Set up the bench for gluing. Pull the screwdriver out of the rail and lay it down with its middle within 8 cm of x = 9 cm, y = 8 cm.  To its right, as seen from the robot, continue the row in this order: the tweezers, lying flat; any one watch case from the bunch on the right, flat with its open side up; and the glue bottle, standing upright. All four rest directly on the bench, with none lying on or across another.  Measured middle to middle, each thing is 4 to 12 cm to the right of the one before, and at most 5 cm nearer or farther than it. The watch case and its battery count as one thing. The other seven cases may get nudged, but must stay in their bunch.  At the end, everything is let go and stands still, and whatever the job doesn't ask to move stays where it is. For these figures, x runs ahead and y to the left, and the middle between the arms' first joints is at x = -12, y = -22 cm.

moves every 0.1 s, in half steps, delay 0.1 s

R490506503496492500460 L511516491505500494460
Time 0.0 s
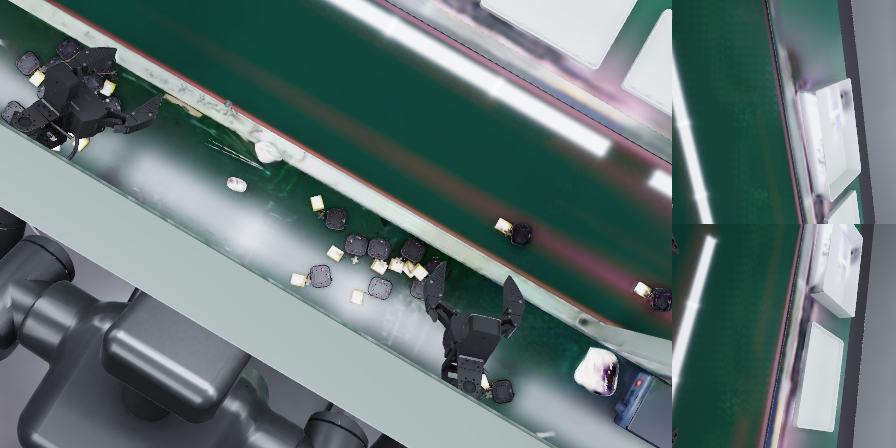C588 R561819246517557580597502478108e496806139 L417822331557558558571501429108e354806219

R481514508494484497460 L522532480509500491460
R473522511490478497460 L530556467507500487460
R467526511488476499476 L534560463510500485460e495468433
R471522511488478497492e555476474 L530562463507500487463e481466452
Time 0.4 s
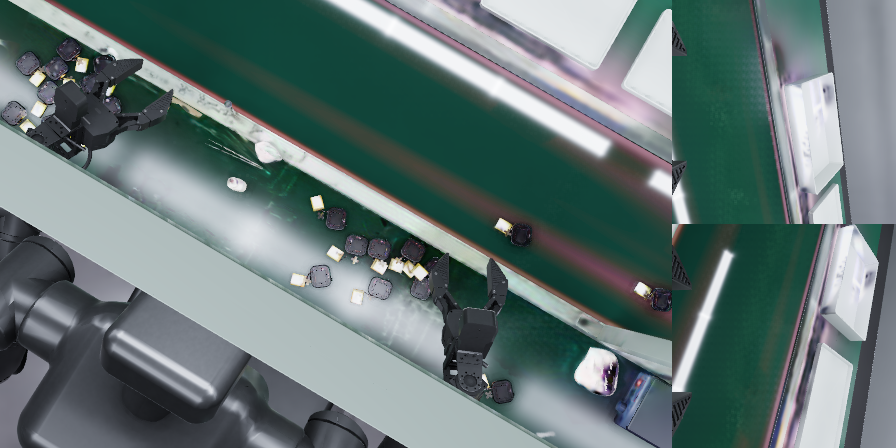C588 R557821248509561579599500489068e501804136 L422827328561548563571502430067e357804209

R471522511490478497500e555474475 L530564461505502488473
R469524509488474495500 L534562463508502485485
R469526509488474497500 L534562463508500483495e499492486
R469526511488474495500 L534564463508500485500e492494499
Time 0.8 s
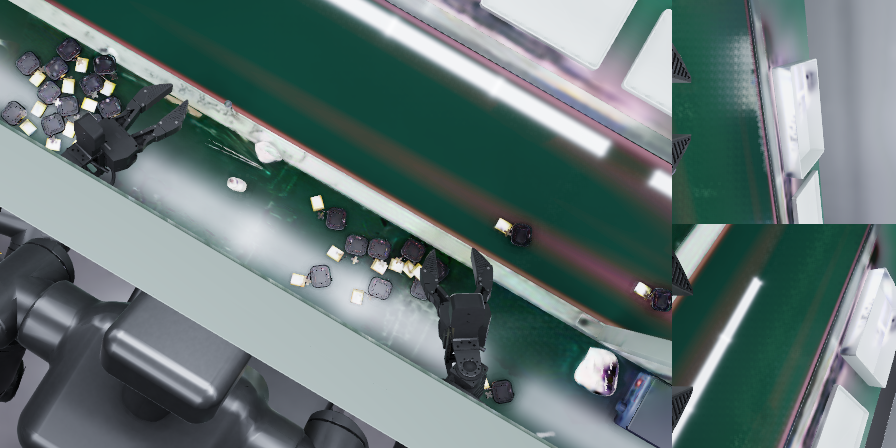C588 R551825250497566575600497506064e512799132 L429838322566536566571500429036e357801201

R469524513488474495500 L536566460510502485500
R471522511490476495500 L534562463507502487500
R467524513489472493500 L531554471505500486500e504514522
R458532516485466492500 L529544477507500487500e495516534
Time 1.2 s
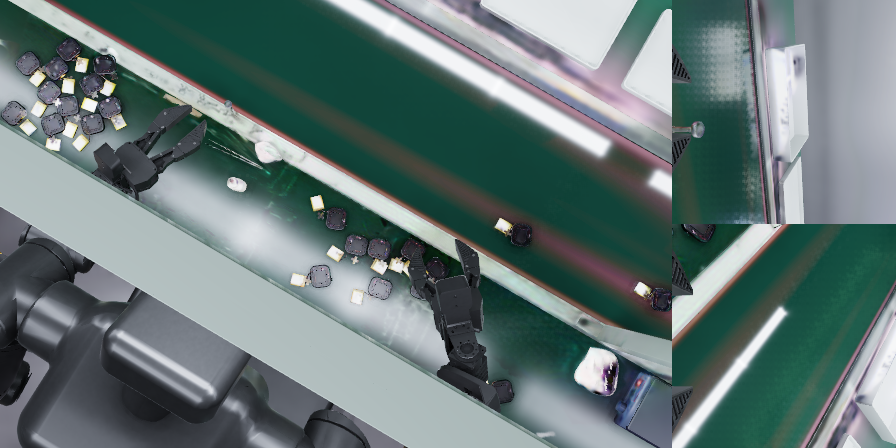C588 R544830253487572568597495524064e522795132 L435849315569524568570498429036e359802201

R456532518485464492500 L518532482503502494500
R458532518485464490500 L507516493
R458532518487464489500 Le469492525
R458530518487462489500 Le459490532
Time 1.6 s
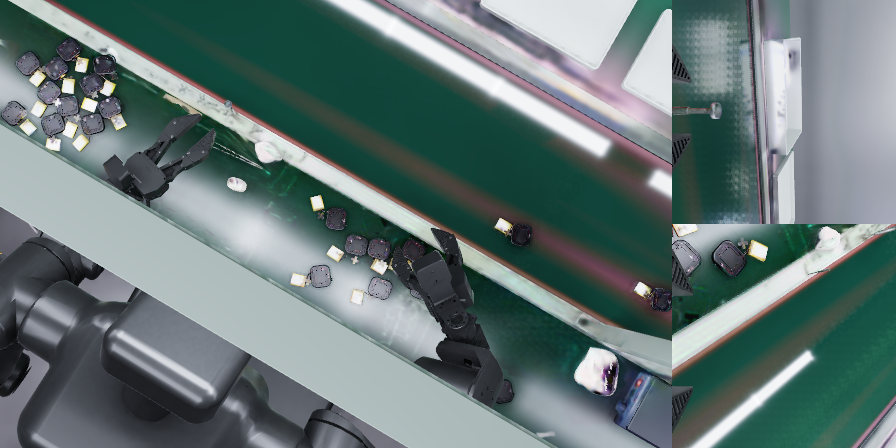C588 R535836256476580556588493548064e537789138 L438854313570520568570496429036e358803205

R456532516485462490500 L505502494
R460530518487464489500 L505502494
R460530518489464487500 Le473492523
R458530518487464487500 Le467490531
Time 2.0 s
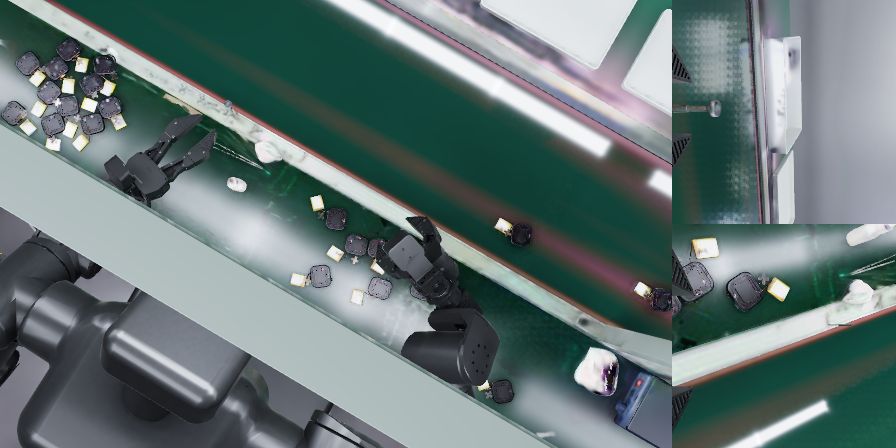C588 R526843259469586541572493569064e549784149 L438854313570520568570496429036e354802208

R458530520487464487500 L502502496
R460528522489462487500 L500502496
R458528522491462489500
R458530522491464487500 Le482494520
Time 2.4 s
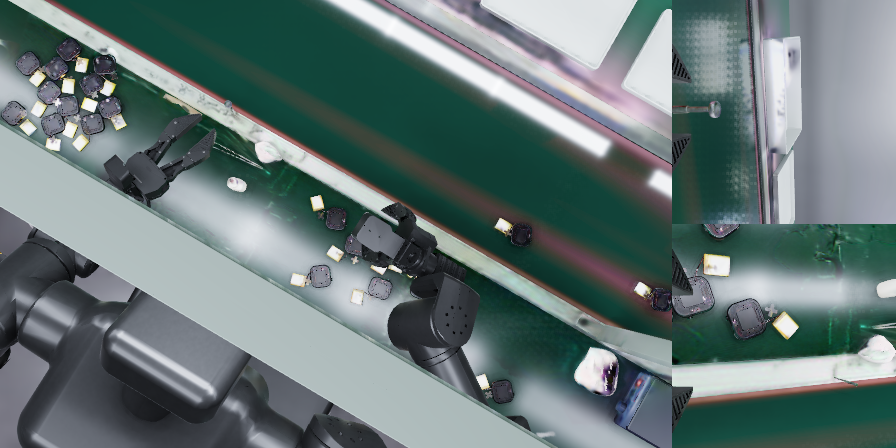C588 R518849262469592524550494586064e554784163 L438854313571520568570496429036e351801211

R456530520489464487500 Le482494520
R458526520491466489500
R474518515495478491500
R479516512497484494500
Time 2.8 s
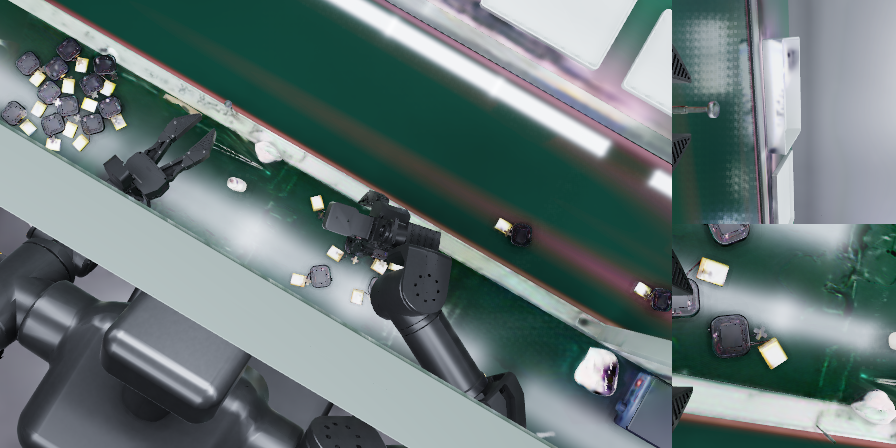C588 R510855265472595511529497596064e553786176 L438853313571520568570496428036e349801213

R479514510497484494500
R479514508497484494500
R483512508497486494500
R487510507498488496500 Le493498511
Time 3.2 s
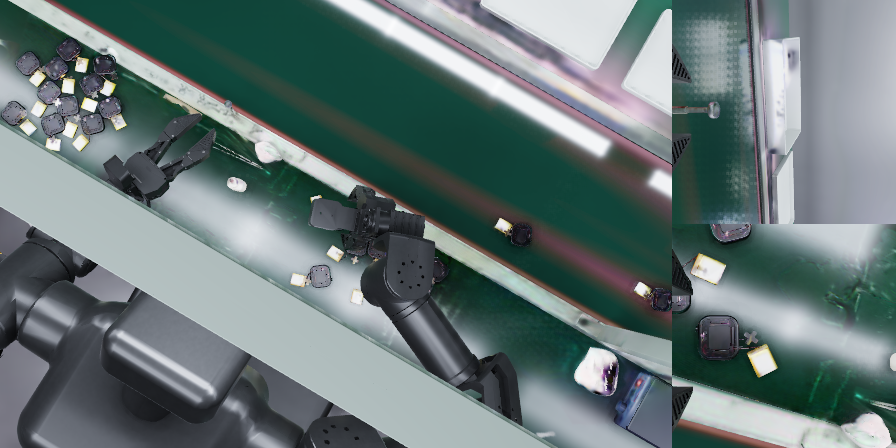C588 R506857267476597506518498598064e552787182 L438854313571520568570496429036e349800213

R489506505498490498500 Le493498511
R492508503498492496500
R489508505498492496500
R487508505498492498500
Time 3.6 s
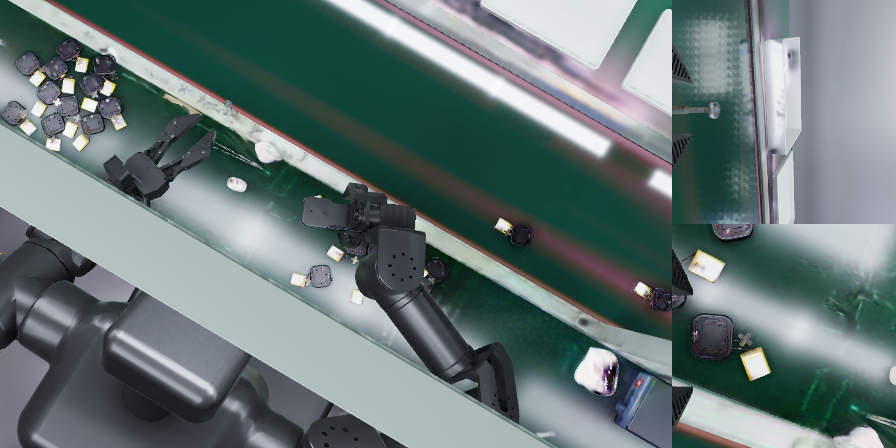C588 R504859268478597503511499599064e551788186 L438854313571520568570496429036e348800214

R491506505498494498500
R496504502
hold
hold
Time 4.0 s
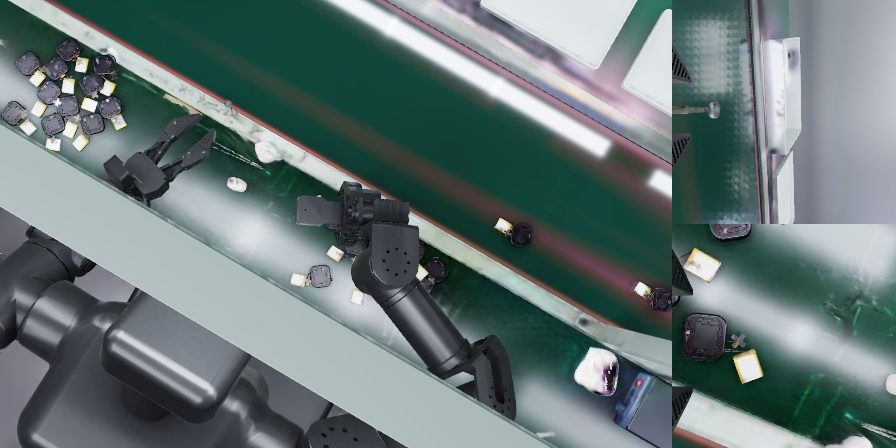C588 R503860268479598502508500600064e550788188 L438854313571520568570496429036e348800214

hold
R496518500500502500500 L513506511
R494536497500506500500 L524514523
R489552493498508500500 L533514530
R489554493498508500500 L531514527
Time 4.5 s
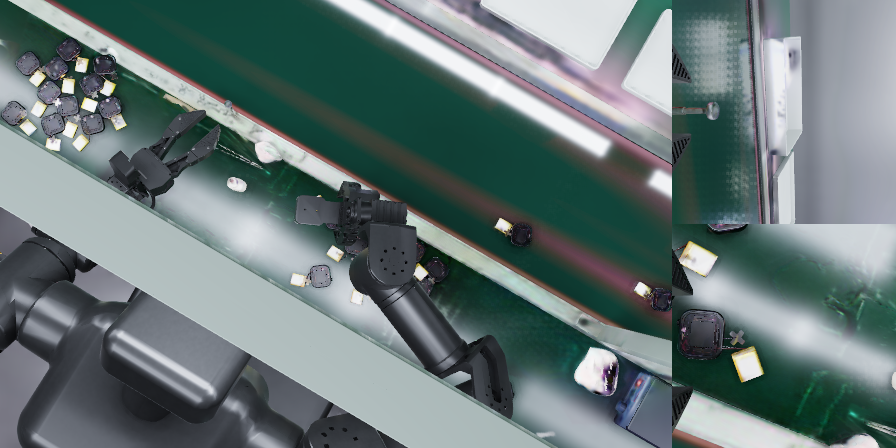C588 R502864269479598503511499599064e549790188 L441855315570520568570496429036e350802216

R489544493 L526510523
R493536493500504500500 L522508520
R494530497 L520506518
R492526495 L518504516
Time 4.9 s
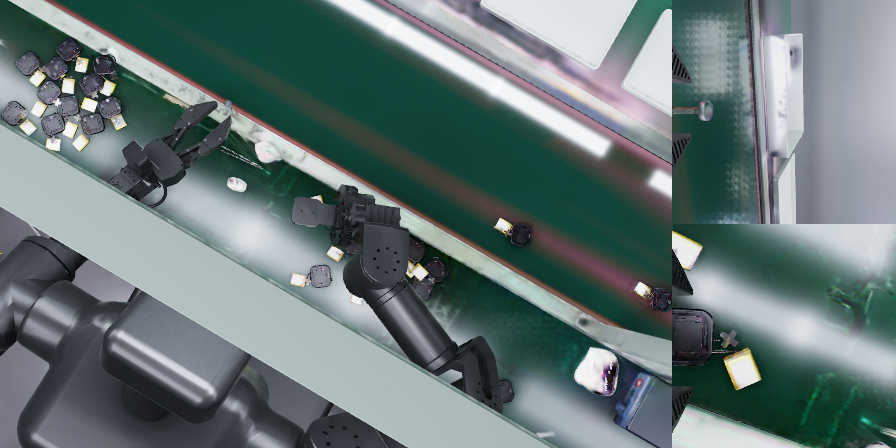C588 R501872268480598504514499599064e546793187 L446857320570520568570496429036e354806220

R494520497 L515504512
R496516500 L511504509
R496514500 L509504507
R496514500 L509504507e500502516
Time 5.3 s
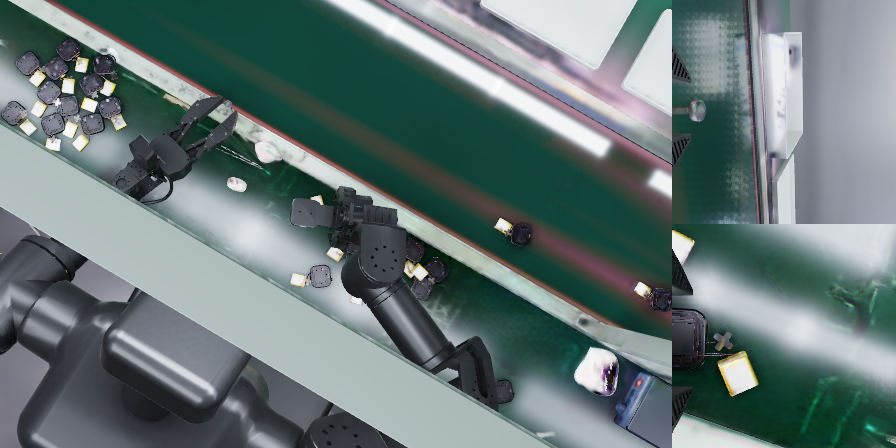C588 R500876268480598503514499599064e545794187 L448858322570520568570496429036e356808222

R496514498 L511502507e498502518
R496514498 L511500507
R498510500 L508500505
R498504500
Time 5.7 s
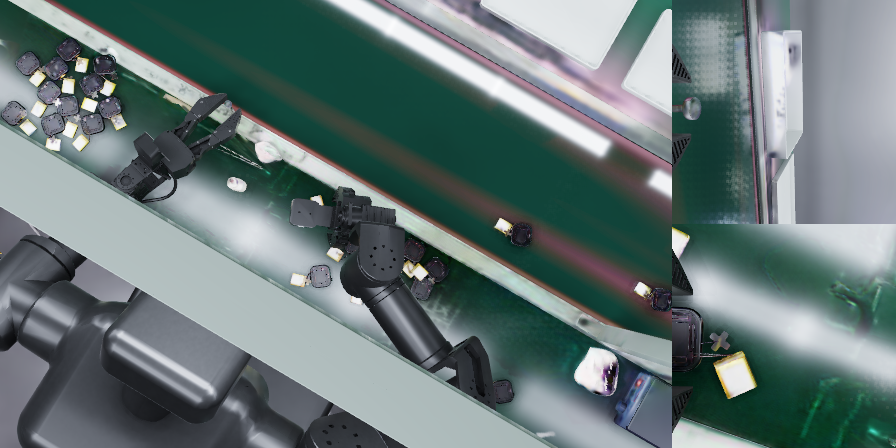C588 R499878268480598503514500599064e544795187 L450858324571520568570496429036e356808224

hold
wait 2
R498500500500502500494 L500500500500500500494
R498500500500502500494 L500500500500500500494
R498500500500500500488 L500500500500500500488
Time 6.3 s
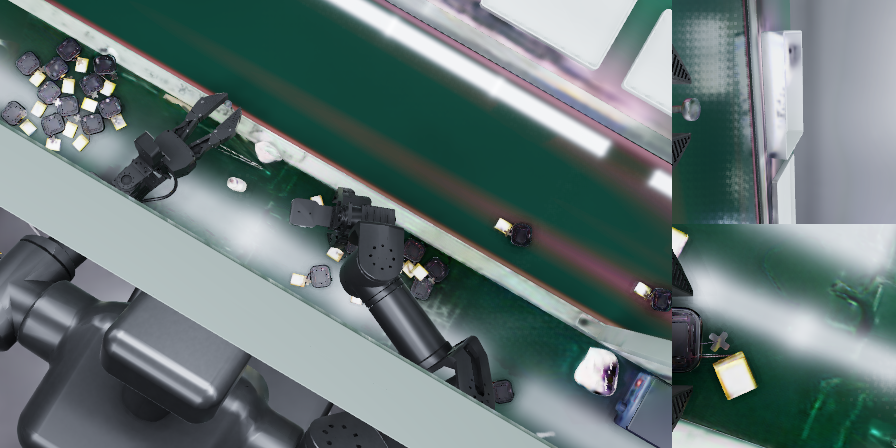C588 R499879268480598503515500599061e544795187 L450859324570520568570496429033e356808225

R500500500500500500488 L500500500500500500488
R500500500500500500488 L500500500500500500488
R500500500500500500488 L500500500500500500488
R500500500500500500488 L500500500500500500488
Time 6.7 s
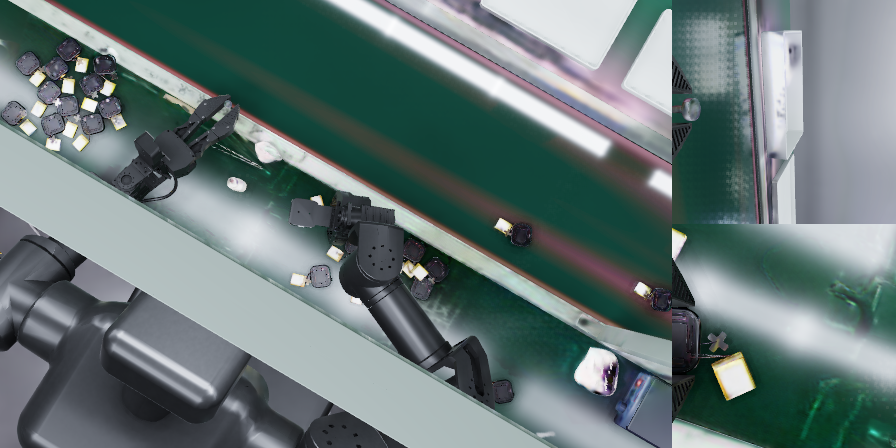C588 R499879268480598503515500599048e544795187 L450859324570520568570496429019e356808225

R500500500500500500488 L500500500500500500490
R500500500500500500494 L500500500500500500492
R500500500500500500494 L500500500500500500494
R500500500500500500494 L500500500500500500495
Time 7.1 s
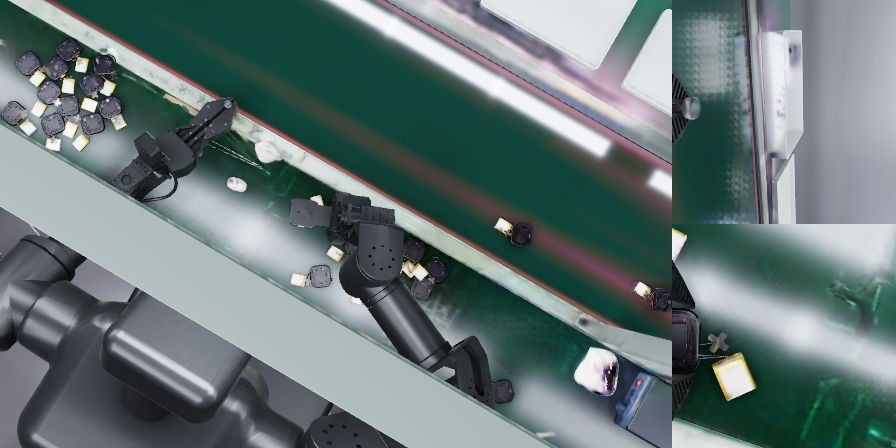C588 R499879268480598503515500599046e544795187 L450859324571520568570496429005e356808225

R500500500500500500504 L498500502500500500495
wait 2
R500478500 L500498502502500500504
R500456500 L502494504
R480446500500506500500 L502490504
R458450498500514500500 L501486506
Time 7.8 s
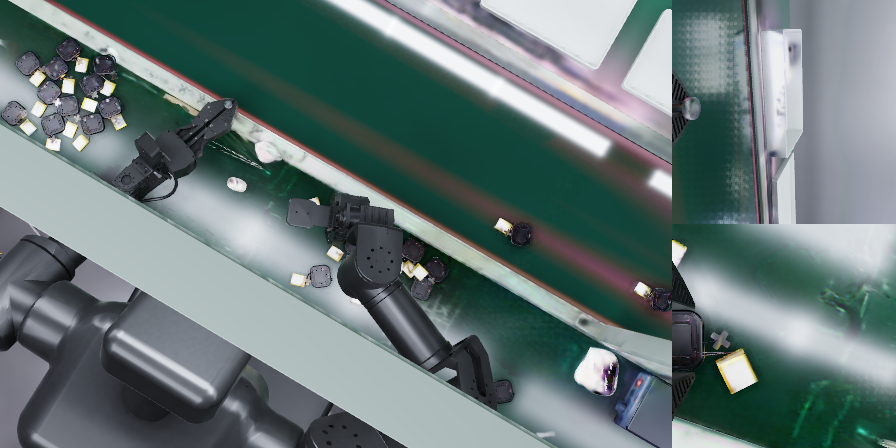C588 R498874267480598503516500599044e544795188 L450859324571520568570497428005e356808225

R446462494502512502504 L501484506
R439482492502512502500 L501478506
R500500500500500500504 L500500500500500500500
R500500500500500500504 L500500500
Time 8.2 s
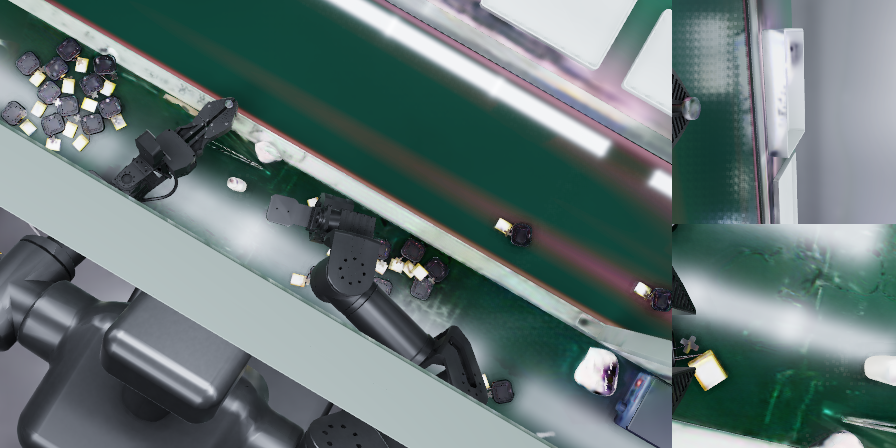C588 R490868267480598506523499597037e541797189 L451858324571521568570497428005e356808225

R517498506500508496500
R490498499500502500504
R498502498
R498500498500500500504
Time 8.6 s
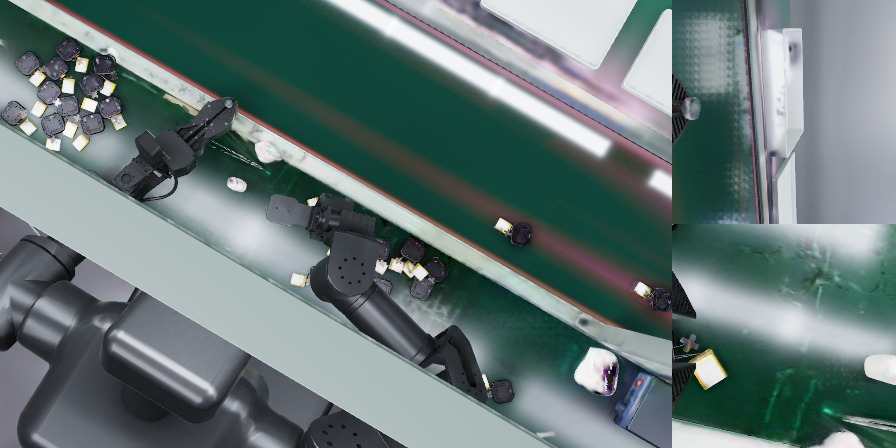C588 R491867268481598506525499597030e541797190 L451858324571520568570497428005e356808225

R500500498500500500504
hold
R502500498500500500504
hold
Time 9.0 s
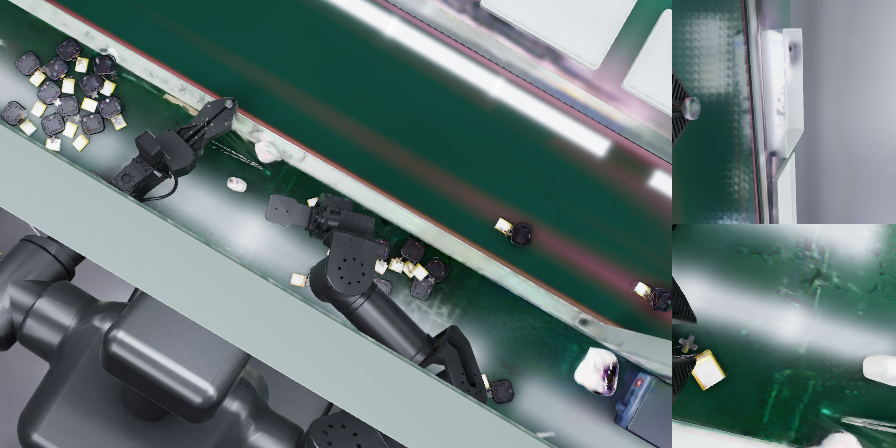C588 R490867267481598506525499597024e541797190 L451858324571520568570497428005e356808225

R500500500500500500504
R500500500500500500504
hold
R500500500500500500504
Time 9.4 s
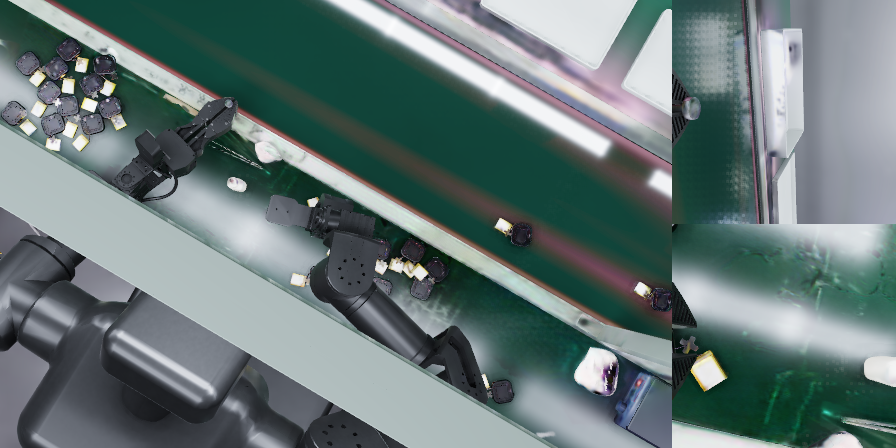C588 R491867267481598506525499597018e541797189 L451858324571520568570497428005e356808225

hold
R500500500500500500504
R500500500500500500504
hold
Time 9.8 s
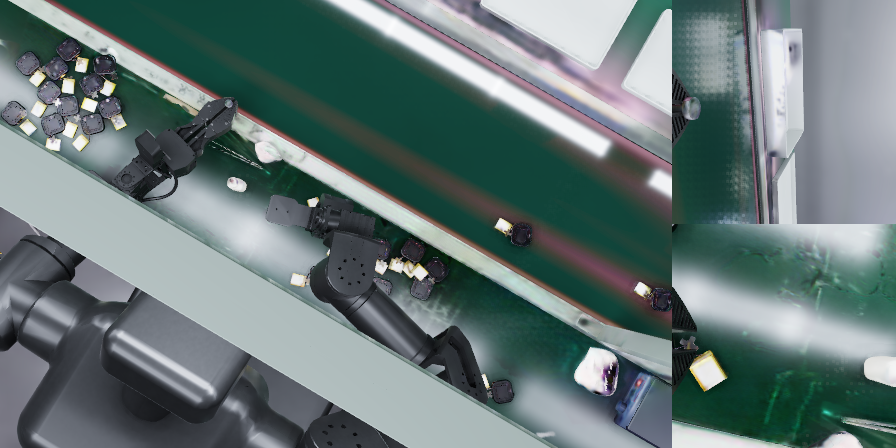C588 R491867267481598506525499597012e541797189 L451858324571520568570497428005e356808225

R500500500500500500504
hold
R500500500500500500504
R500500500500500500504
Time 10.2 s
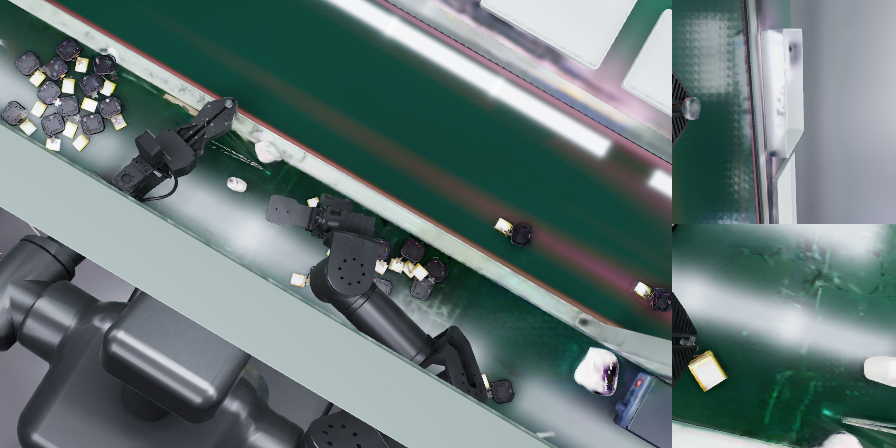C588 R491867267481598506525499597005e541797189 L451858324571520568570497428005e356808225

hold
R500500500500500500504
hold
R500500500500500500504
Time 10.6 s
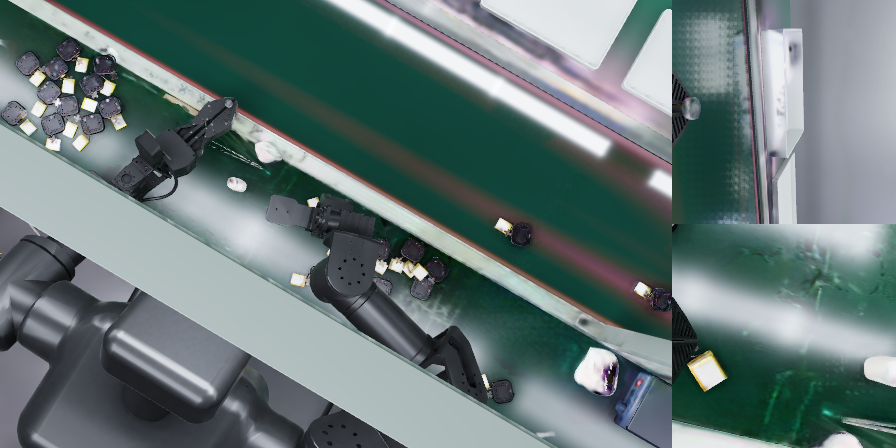C588 R491867267481598506525499597000e541797189 L451858324571520568570497428005e356808225

hold
R500500500500500500540
R500500500500500500540
R500500500500500500540
R500500500500500500537
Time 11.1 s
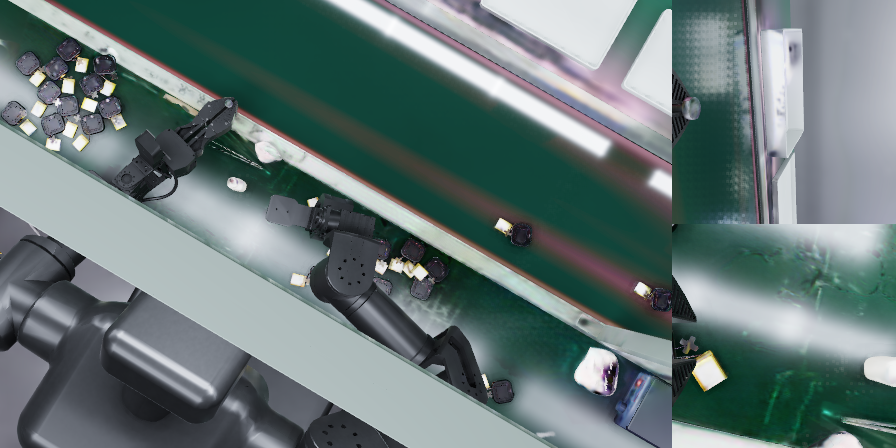C588 R491867267481598506525499597032e541797189 L451858324571520568570497428005e356808225

R500500500500500500526
R500500500500500500515
R500500500500500500505
hold
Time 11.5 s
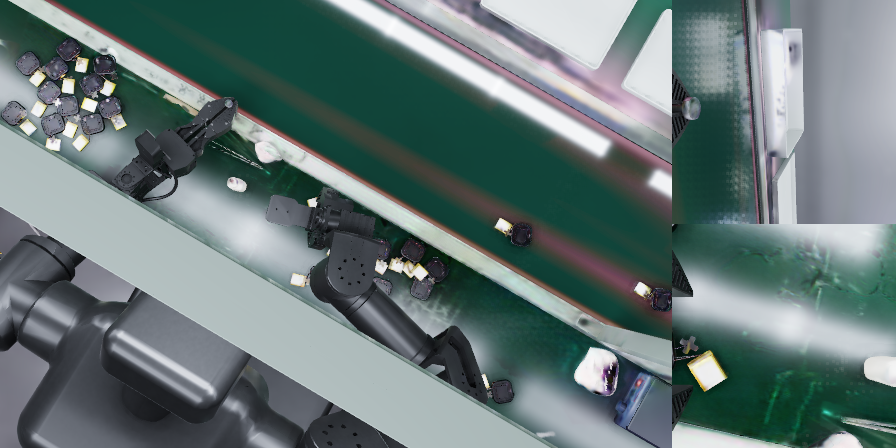C588 R491867267481598506525499597062e541797189 L451858324571520568570497428005e356808225

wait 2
R512504499500494500500 L500494502
R526510499498488502500 L500488504
R544518499498484500500 L499478506
R554522502500480500500 L499468506
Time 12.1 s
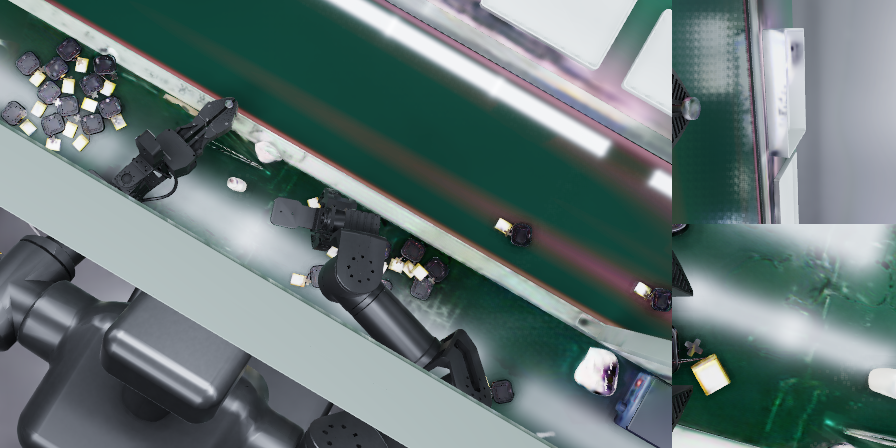C588 R493869267479598504518500598063e543796188 L451857324571522567570496428005e355808225

R536534500498486500500 L501456506
R520544502 L499450508
R496540500 L497446506
R490536497 L496446502
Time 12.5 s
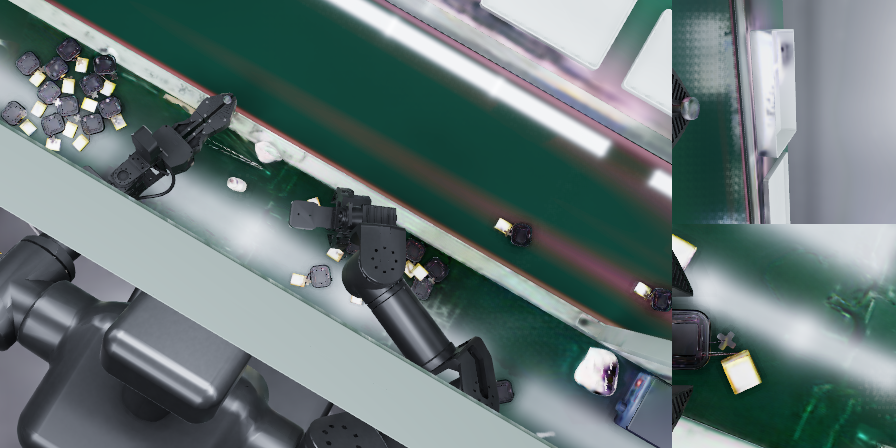C588 R499875267479598502511500599063e545794187 L451850325571521568570497428005e351805224

R492520499 L489472491493498507500
R496508498 L480494484484496514500
L474502475478496520500
L473500473475496524500
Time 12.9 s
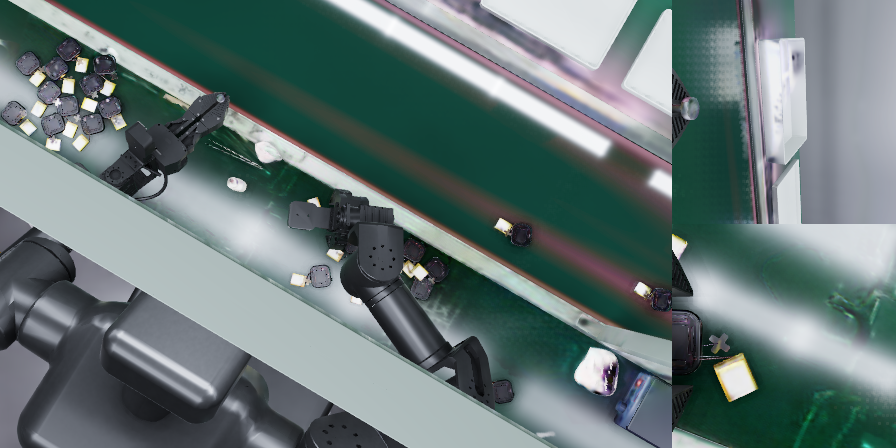C588 R498879267479598502511501599063e544795187 L447846323567532568572496431005e345801223

L471500473475496524500
L473498473475496524500e482480498
L470502475475496524500e492492503
L472500477476496522500
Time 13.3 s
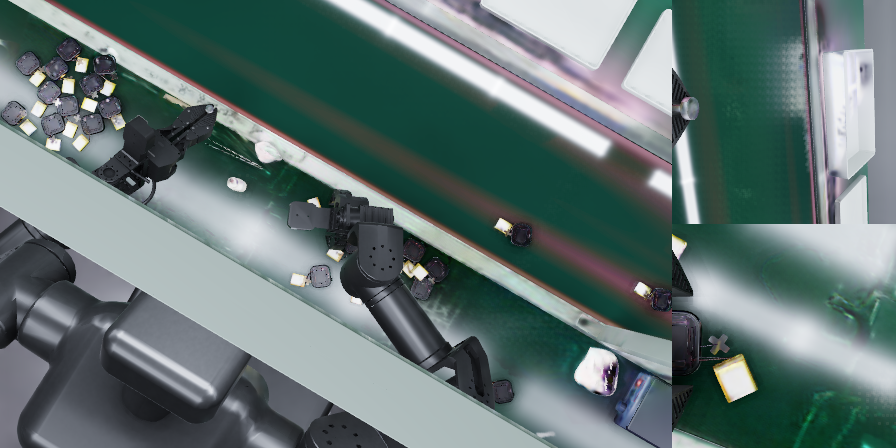C588 R498879267479598502511501599063e544795187 L441849317556556561575496434005e340796223

L470504477475496524500
L472502481475496524500
L474502483476496522500
L473504487478496522500
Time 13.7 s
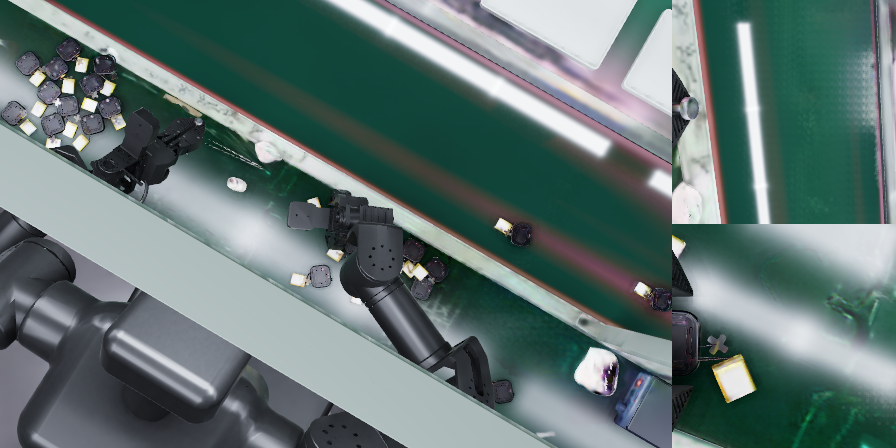C588 R498879267479598502510501599063e544795187 L434852311542576549578497438005e343799227

L473508487476494522500
L473512487476494520500
L475514491476494518500e518510574
L465526488472492521500e469474587
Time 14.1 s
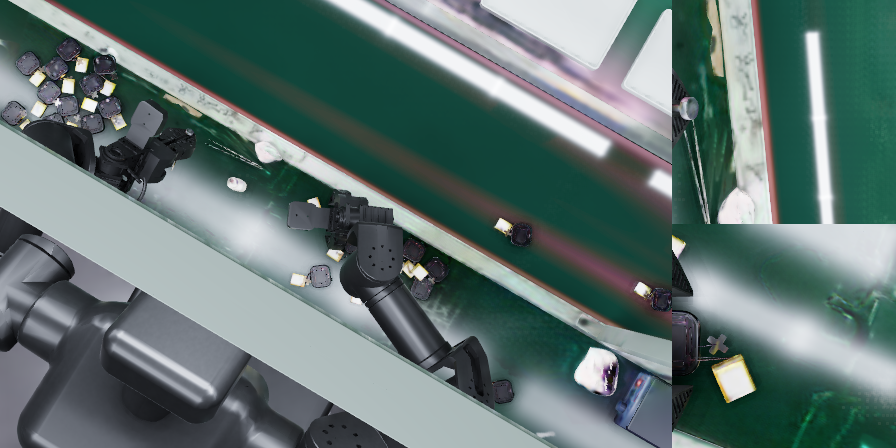C588 R498879267479598502510501599063e544795187 L428854306527590535580499441005e355808235

L462538478467492523500
L463546472465494525500
L467544468467496523500e455440586
L467542472470496521500e463438583
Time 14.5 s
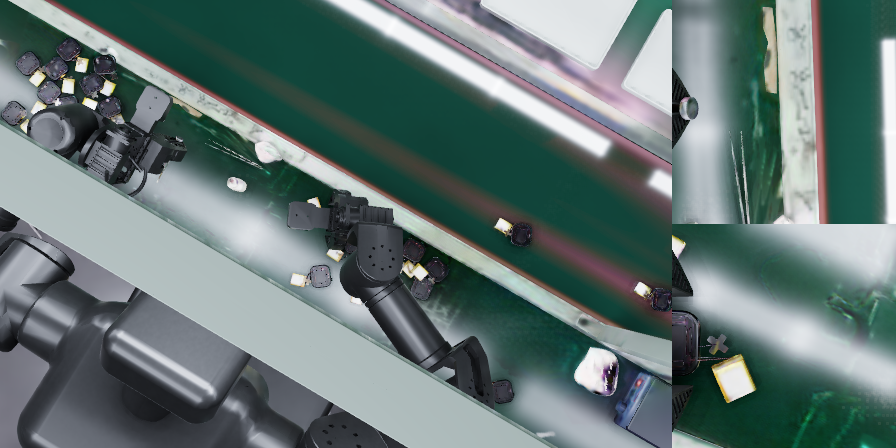C588 R498879267479598502510501599063e544795187 L421861302512598515584499446005e348801252

L465542470470496521500
L471542473472494519500
L484530484483496512500e499470546
L493526493491498505500e494472536
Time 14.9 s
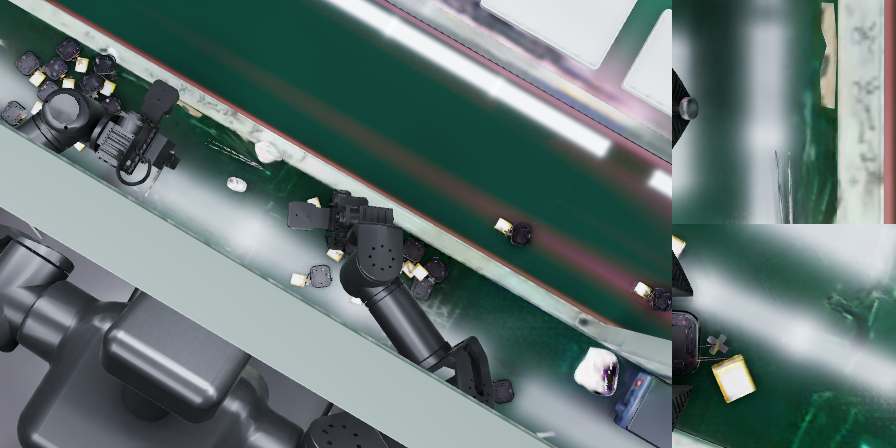C588 R498879267479598502510501599063e544795187 L415868296498600496586499449005e345794264

L492526497496502504500
L497528492
L500522496498500502500e500486518
L501514494e496478524
